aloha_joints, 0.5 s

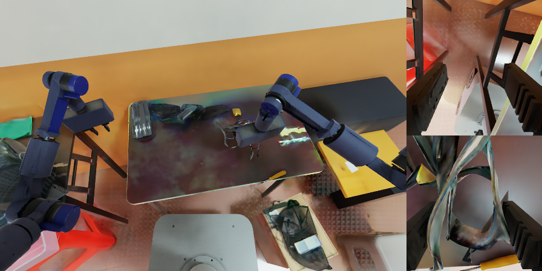R joints -35 74 34 -91 33 102 37, 487 -198 88, 17 -10 -98, 27 -95 14, 44. L joints 37 90 -77 -72 -9 110 -35, 545 414 76, 3 -2 -100, 37 -93 3, 40. Base. Head 0 60. Camera 135 -1 751, 50 0 -87, 0 -100 0
[0.654, 1.575, -1.348, -1.248, -0.162, 1.914, -0.607, 0.48, -0.612, 1.290, 0.587, -1.592, 0.578, 1.782, 0.643, 0.54, 0.000, 0.000, 0.000, 0.000, 1.048]

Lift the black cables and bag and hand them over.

[0.654, 1.575, -1.348, -1.248, -0.162, 1.914, -0.607, 0.49, -0.602, 1.299, 0.588, -1.581, 0.624, 1.634, 0.161, 0.37, 0.000, 0.000, 0.000, 0.000, 1.047]
